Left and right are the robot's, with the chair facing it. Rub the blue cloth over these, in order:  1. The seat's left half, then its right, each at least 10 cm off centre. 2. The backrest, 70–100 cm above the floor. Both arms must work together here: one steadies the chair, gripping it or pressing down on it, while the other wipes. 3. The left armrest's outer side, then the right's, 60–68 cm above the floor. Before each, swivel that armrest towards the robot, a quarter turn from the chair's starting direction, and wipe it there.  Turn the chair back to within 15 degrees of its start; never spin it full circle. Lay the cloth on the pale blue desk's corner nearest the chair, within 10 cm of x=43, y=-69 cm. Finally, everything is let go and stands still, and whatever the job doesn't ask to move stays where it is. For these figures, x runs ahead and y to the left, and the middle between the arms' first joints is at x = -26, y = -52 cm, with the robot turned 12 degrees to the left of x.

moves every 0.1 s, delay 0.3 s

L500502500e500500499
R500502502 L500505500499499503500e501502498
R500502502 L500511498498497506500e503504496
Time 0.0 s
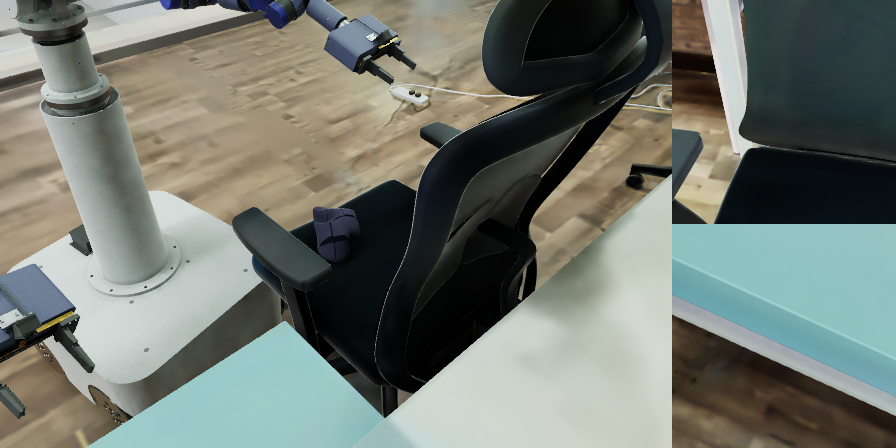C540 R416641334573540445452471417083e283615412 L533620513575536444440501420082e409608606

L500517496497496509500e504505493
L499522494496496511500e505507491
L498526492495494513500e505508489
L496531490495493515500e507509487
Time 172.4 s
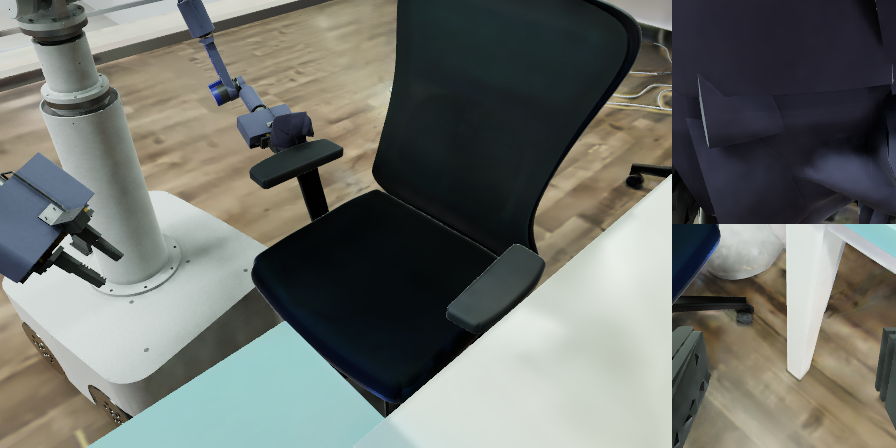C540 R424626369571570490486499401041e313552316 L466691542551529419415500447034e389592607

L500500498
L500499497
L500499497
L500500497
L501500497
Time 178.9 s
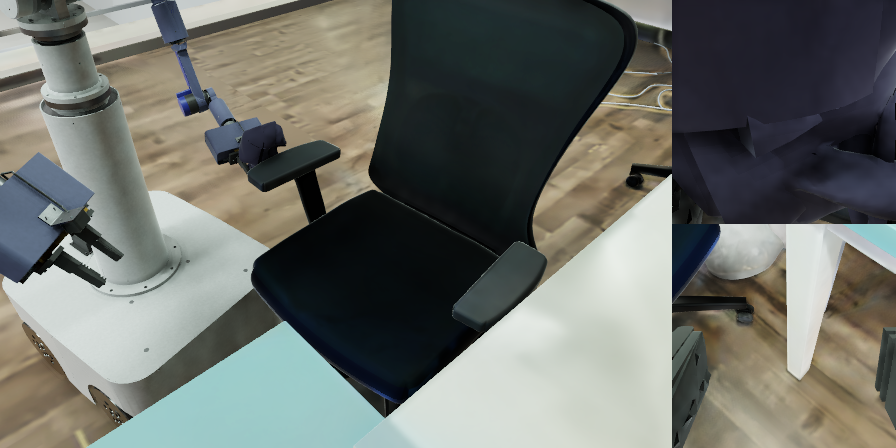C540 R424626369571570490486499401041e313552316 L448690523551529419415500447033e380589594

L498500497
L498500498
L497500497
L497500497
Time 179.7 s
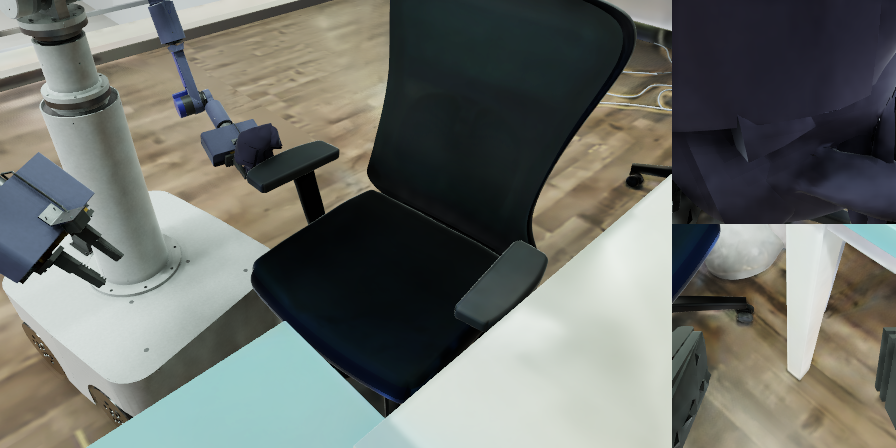C540 R424626369571570490486499401041e313552316 L446690520551529419415500447033e379589593

L498500498
hold
hold
hold
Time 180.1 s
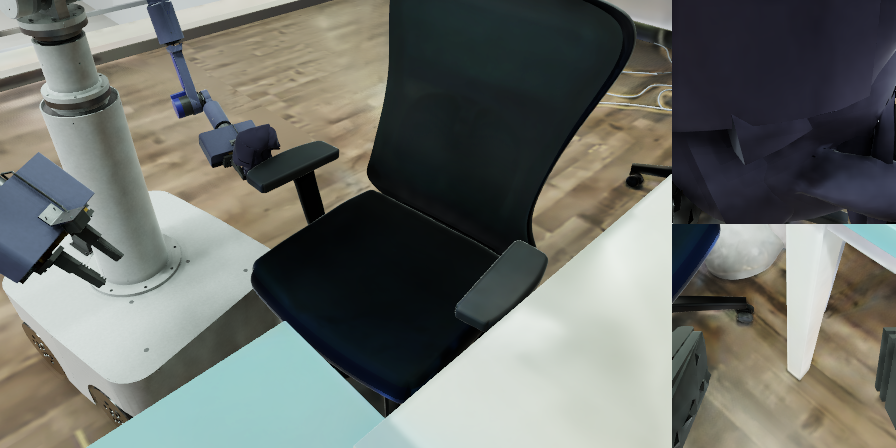C540 R424626369571570490486499401041e313552316 L445690519551529419415500447033e378589592

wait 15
L496499504
L493498509
L491499511
L492499509
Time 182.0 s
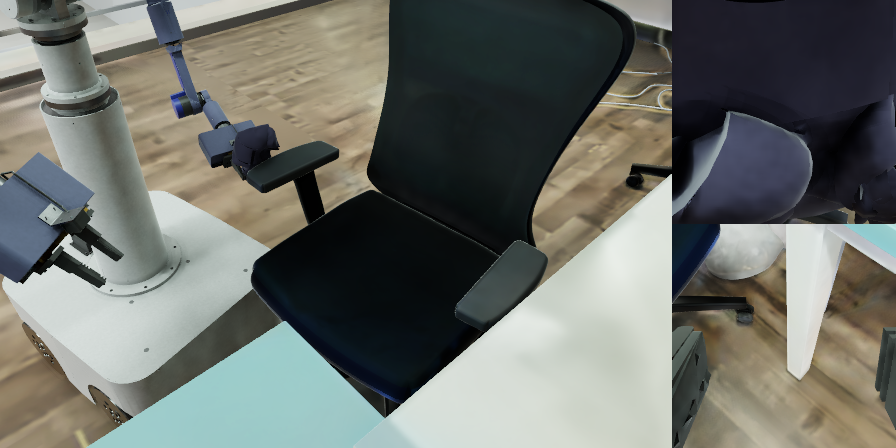C540 R424626369571570490486499401041e313552316 L445690519551529419415500447032e378588592

L492476511
L492454514
L497448514504498503490
L503447510508498505490
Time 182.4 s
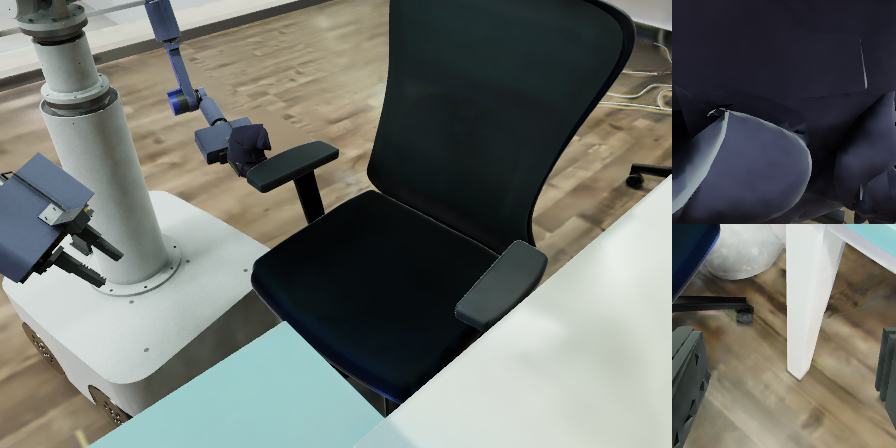C540 R424626369571570490486499401041e313552316 L442685523551529419415500447032e375582594

L513450509511496506490
L521453507513494508490
L530460507513492510490
L537466507514491510490
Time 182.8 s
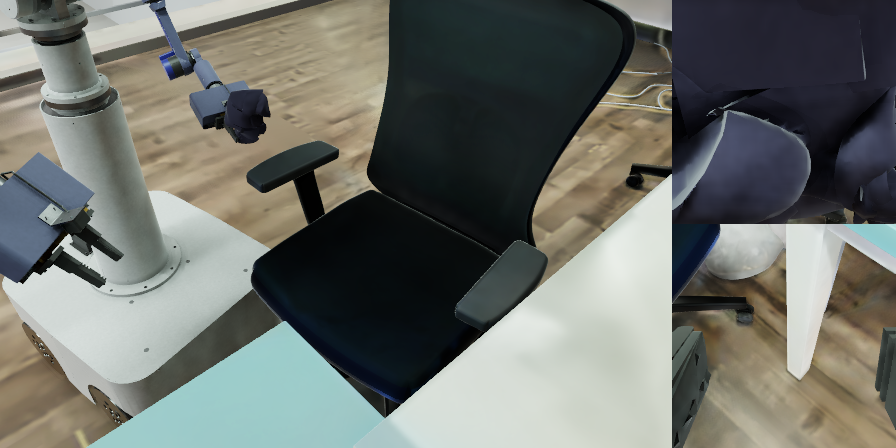C540 R424626369571570490486499401041e313552316 L444662527552539424417500444032e366560598

L522481504508496504490
L504495502
hold
hold
